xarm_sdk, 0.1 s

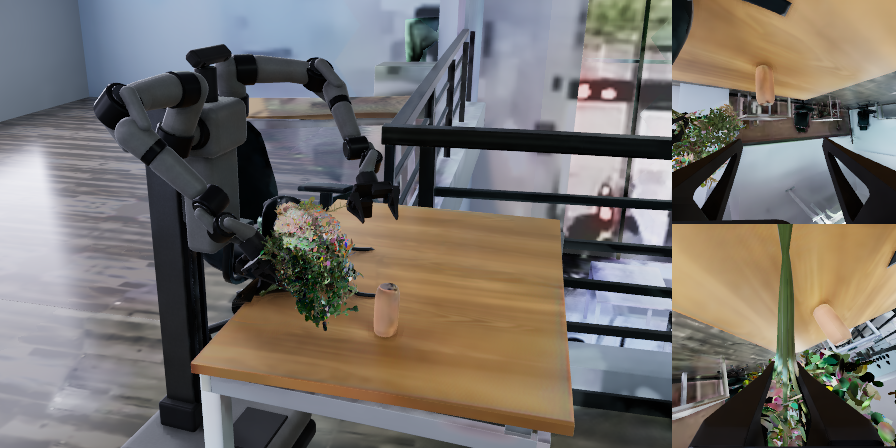R 370 -347 156, 66 10 -75, 26 90 34, 21. L 479 -10 214, 50 -66 -56, 80 60 1, 89. Camera 971 -1646 817, -33 88 -34, 94 35 0
right.set_servo_cartesian([370.3, -346.6, 156.4, 155.3, 34.5, 149.5])
right.set_gripper_position(197)
left.set_servo_cartesian([479.4, -10.2, 214.1, 179.4, 55.9, 126.4])
left.set_gripper_position(838)

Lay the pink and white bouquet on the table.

right.set_servo_cartesian([352.1, -353.9, 128.8, 153.5, 27.9, 146.2])
right.set_gripper_position(0)
left.set_servo_cartesian([479.5, -10.1, 214.1, 179.4, 55.9, 126.4])
left.set_gripper_position(849)
